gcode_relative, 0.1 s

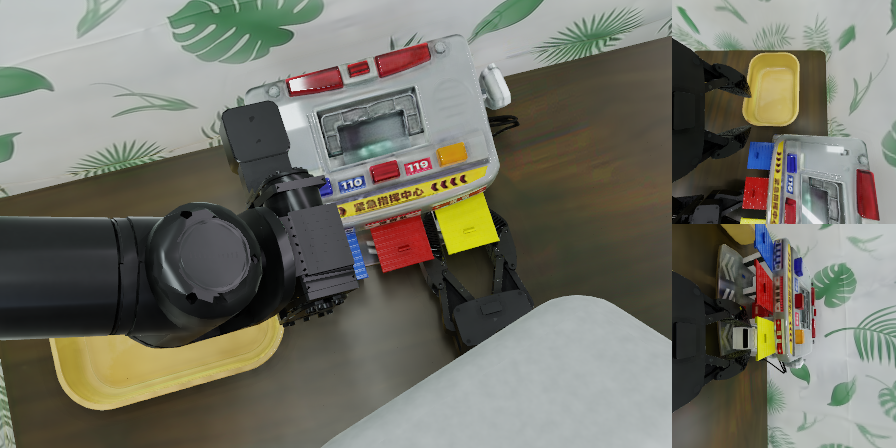R 321 -131 46, 97 -3 -25, -3 -100 0, 44. L 277 100 152, 3 23 -97, 0 -97 -23, 55. Camera 165 51 1013, 18 -6 -98, -29 -96 0

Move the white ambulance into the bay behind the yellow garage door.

T1 G91 G1 X0.0 Y0.0 Z0.0 A0.0 B0.0 C0.0 S32.9
T2 G91 G1 X0.0 Y0.0 Z0.0 A0.0 B0.0 C0.0 S56.1
